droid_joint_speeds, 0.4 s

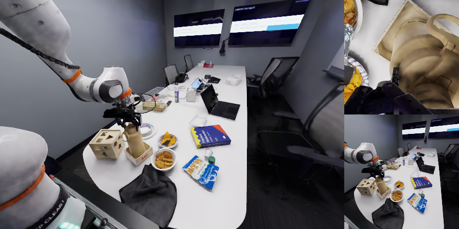R joints 22 0 -16 -154 -1 155 -15, 413 42 218, 0 0 -100, -35 94 0, 67. Camera 32 -413 641, 76 38 -52, 42 -91 -5

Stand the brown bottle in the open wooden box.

[0.00, 0.00, 0.01, 0.00, 0.00, 0.00, 0.00, 0.69]
